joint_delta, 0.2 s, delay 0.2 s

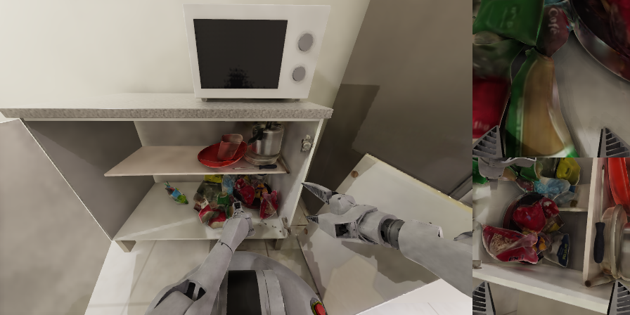R joints -123 -43 46 -164 -35 -17 36, 391 -256 412, 82 20 -53, 52 12 85, 119. L joints 41 -14 22 -70 -26 33 46, 573 21 36, 61 12 -79, 21 -98 1, 95. Base. Camera 38 24 813, 86 -1 -51, -1 -100 0

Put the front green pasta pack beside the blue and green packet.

R500500500500500500500501 L483504498535496481493501 B500500500
